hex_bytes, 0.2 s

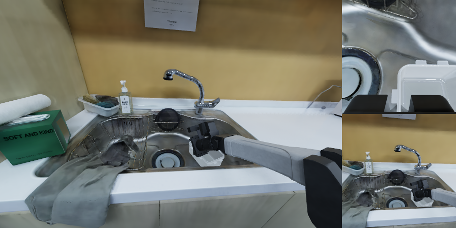R 158 458 451, -26 70 67, 91 -6 42, 4. Camera 311, 2 43 90, 100 -5 0

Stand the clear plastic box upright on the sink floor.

7F97EF8068097EB807644
